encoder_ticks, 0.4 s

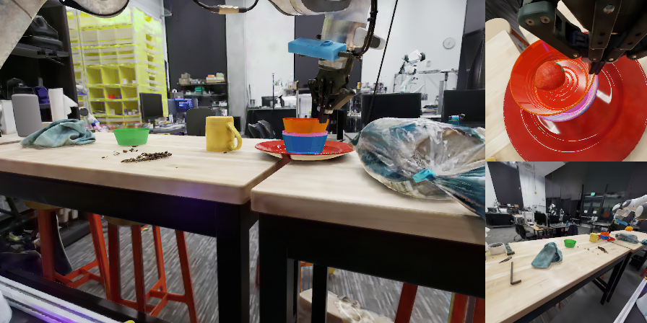R joints -37 34 -13 -68 24 98 -16, 550 -466 100, 17 20 -97, -57 -78 -26, 2. Camera -183 -552 144, 91 37 -21, 38 -93 -1
1623,2433,1905,1280,2316,3163,1872,2

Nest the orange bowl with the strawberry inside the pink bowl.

1630,2421,1908,1220,2315,3219,1851,0
